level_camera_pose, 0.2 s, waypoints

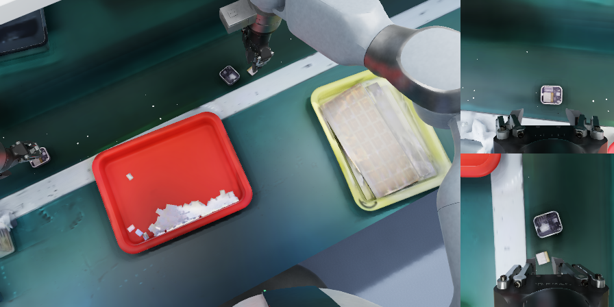R 54 905 489, -6 100 -3, -42 0 91, 25. L -445 858 227, -13 97 19, 84 0 54, 69. Camera 938, 0 96 28, 100 0 0
R514726372494600497458500591025 L389714307487597519584500554069

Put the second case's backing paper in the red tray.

R512725372489599496472500596014
